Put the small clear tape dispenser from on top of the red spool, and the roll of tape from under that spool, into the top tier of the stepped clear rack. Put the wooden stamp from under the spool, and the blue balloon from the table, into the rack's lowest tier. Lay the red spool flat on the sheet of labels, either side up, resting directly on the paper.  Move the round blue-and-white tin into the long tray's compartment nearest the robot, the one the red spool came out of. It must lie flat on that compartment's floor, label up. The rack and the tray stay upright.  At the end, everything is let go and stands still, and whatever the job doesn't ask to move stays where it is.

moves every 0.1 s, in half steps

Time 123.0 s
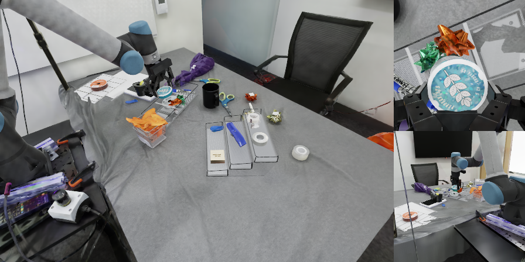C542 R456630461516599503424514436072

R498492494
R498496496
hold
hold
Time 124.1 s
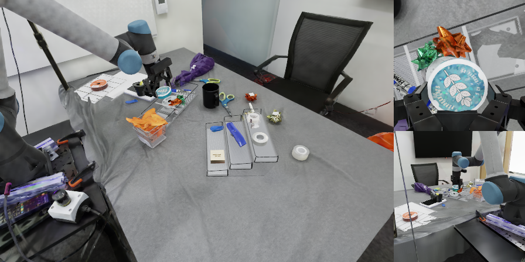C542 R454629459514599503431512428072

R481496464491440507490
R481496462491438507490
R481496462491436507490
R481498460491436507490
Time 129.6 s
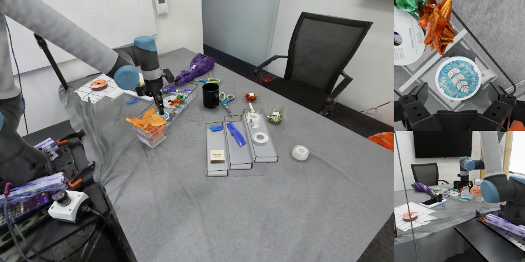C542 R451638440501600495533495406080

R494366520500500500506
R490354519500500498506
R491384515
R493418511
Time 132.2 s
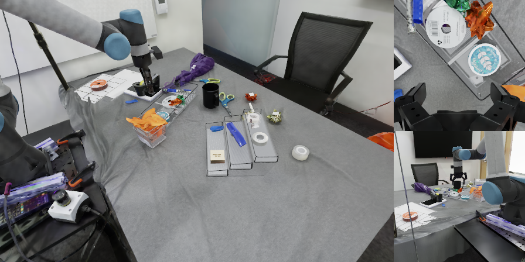C542 R438620456502600496536496407085

R288548672508486503500
R340536620506490502500
R324536614506490504500
R346530592504492504500
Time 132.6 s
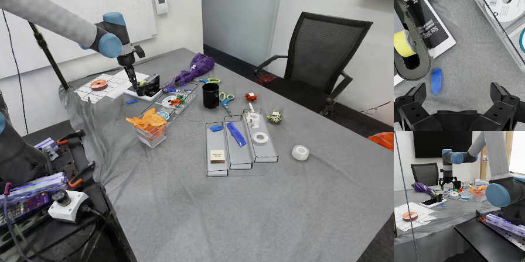C542 R419625472501600499540498408085

R383524565502494502500
R421516540
R454510520
R477506508
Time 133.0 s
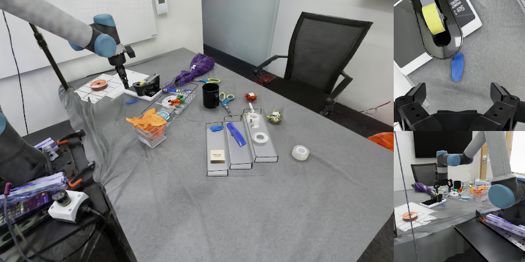C542 R406627480501600500542500409085

R488504503
R494502502
R496502500
hold
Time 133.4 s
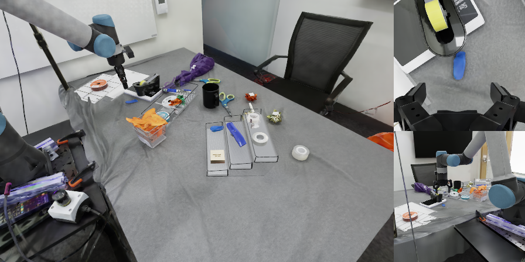C542 R404627480500600500543500409085

hold
hold
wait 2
R502510500500502500460
R500522500500504500460
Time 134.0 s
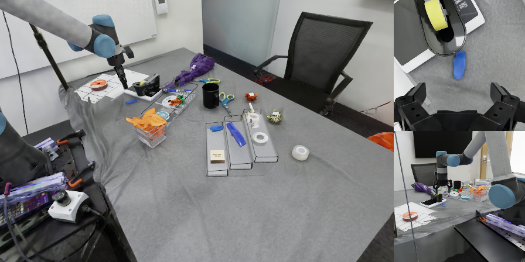C542 R404628480500600500542500409085

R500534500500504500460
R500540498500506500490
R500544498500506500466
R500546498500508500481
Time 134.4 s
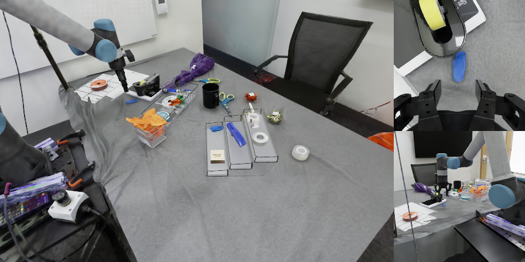C542 R404632480500600500541500409046

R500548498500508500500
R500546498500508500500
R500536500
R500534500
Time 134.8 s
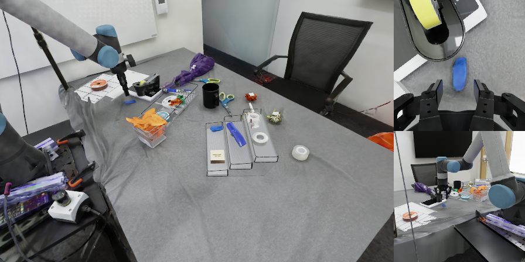C542 R404638480500600500538500407042

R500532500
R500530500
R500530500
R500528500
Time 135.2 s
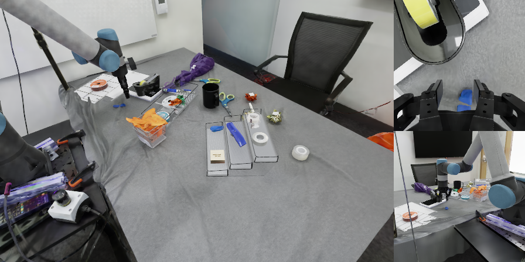C542 R404641480500600500537500407042

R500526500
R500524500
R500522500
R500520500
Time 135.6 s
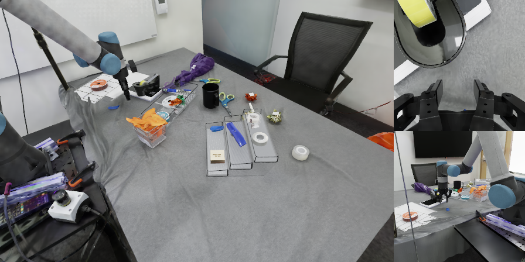C542 R404644480500600500537500407042

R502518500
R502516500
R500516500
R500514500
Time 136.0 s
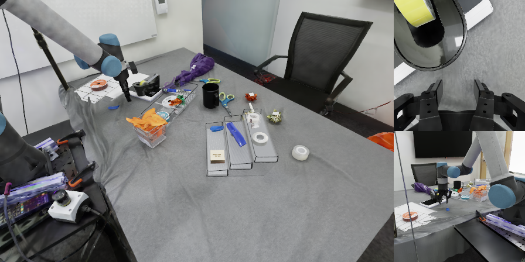C542 R404646480500600500537500407042

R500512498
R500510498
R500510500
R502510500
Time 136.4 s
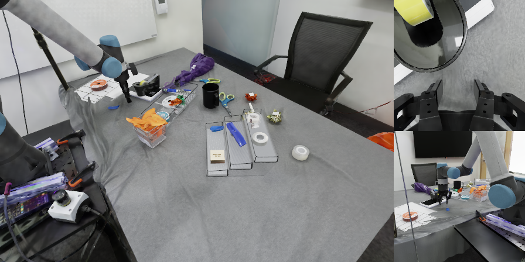C542 R404648480500600500537500407042

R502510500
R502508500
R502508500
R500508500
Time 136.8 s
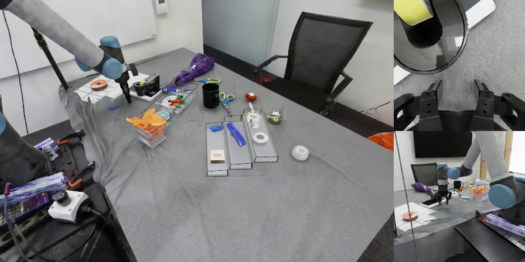C542 R404649480500600500537500407042

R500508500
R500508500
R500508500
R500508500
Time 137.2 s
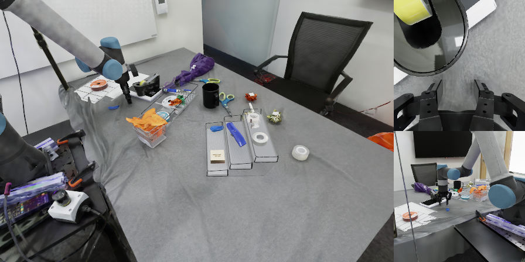C542 R404650480500600500537500407042

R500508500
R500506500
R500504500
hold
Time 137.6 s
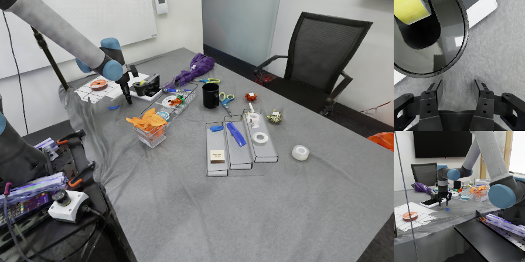C542 R404650480500600500537500407042

hold
hold
R492484495500502500512
R483466491500504500512
R473464484500506500512
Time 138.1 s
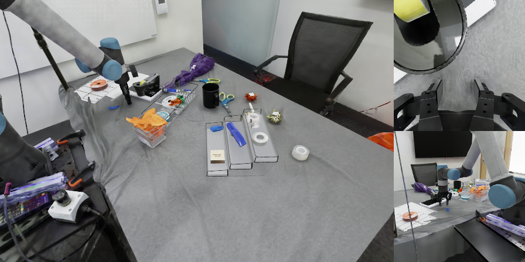C542 R403649479500600499536499407045

R466466479500506500512
R462474477502506500506
R464480479
R464486477502506500500
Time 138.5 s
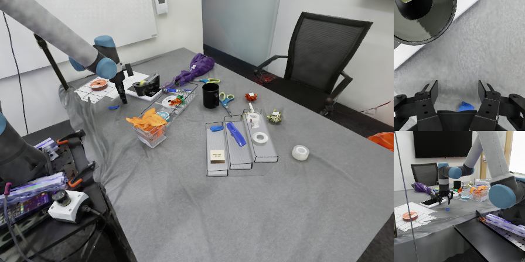C542 R399647476500600500534500406054

R464488477
R464490477
R464492477500504500500
R466492479
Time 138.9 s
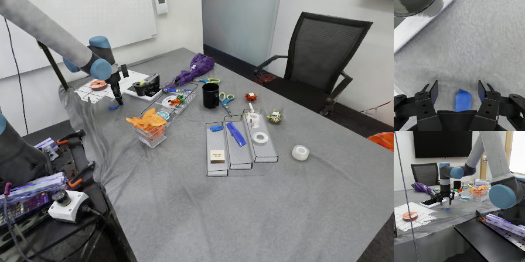C542 R395646473499600500532500405054

R467494481500504498500
R471494484
R473494484
R477494486500504498500
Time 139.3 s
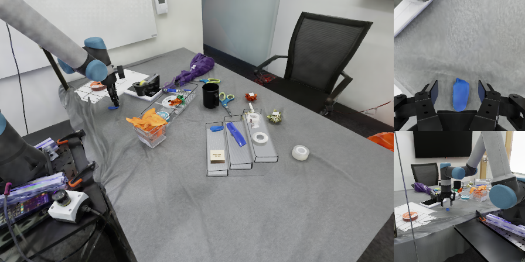C542 R391646471500600500531500405054

R479496486
R485496489
R489498491
R491502493
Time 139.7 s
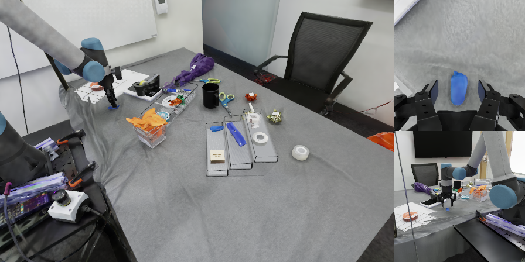C542 R388646470500600499529499404054

R492504495
R494506496
R494506496
R494506496
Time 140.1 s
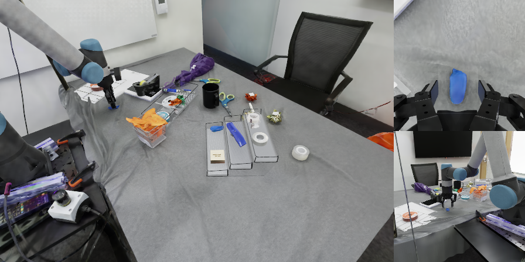C542 R387647469500600500529500404054

R494506496
R496508498
R498508498
R498508500
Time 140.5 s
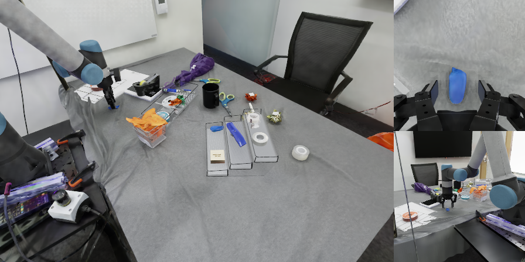C542 R387648469500600500529500404054

R500508500
R500508500
R500508500
R500508498
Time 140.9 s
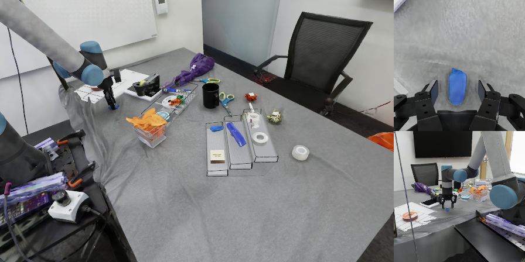C542 R387649469500600500529500404054

R500508498
R500508498
R500506500
R500506500
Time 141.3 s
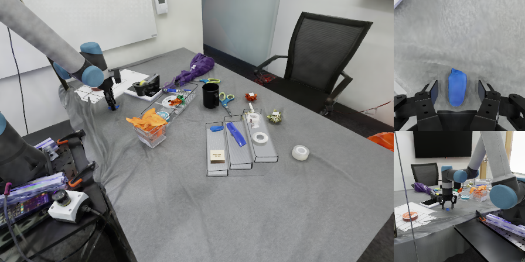C542 R387650469500600500529500404054

R502504500
hold
hold
hold
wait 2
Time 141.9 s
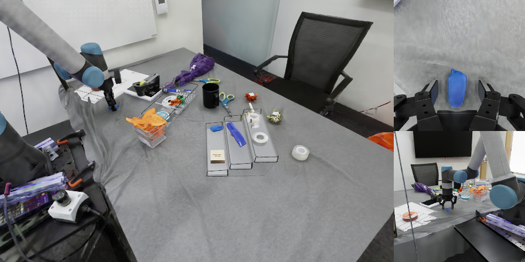C542 R387650469500600500529500404054

R500500500500502500460
R500500500500502500460
R500500500502502500460
hold
